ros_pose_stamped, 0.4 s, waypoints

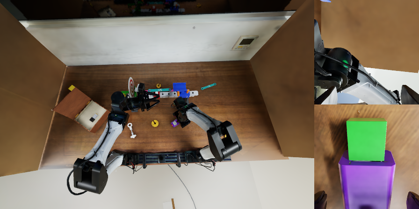R 242 -136 30, 0 3 -100, -87 -50 -1, 69. L 284 19 330, 17 -99 0, 13 2 99, 54. Camera 40 22 909, 35 0 -94, -3 -100 -1
right_pose: {position: {x: 0.2416, y: -0.1365, z: 0.0296}, orientation: {x: -0.865, y: 0.502, z: 0.010, w: 0.012}}
right_gripper: {position: 0.0686}
left_pose: {position: {x: 0.2842, y: 0.0191, z: 0.3300}, orientation: {x: 0.701, y: 0.105, z: 0.013, w: 0.706}}
left_gripper: {position: 0.0545}

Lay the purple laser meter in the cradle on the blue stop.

right_pose: {position: {x: 0.2428, y: -0.1402, z: 0.0633}, orientation: {x: -0.862, y: 0.507, z: 0.005, w: 0.017}}
right_gripper: {position: 0.0695}
left_pose: {position: {x: 0.2757, y: 0.0095, z: 0.3025}, orientation: {x: 0.733, y: 0.044, z: 0.068, w: 0.675}}
left_gripper: {position: 0.0553}
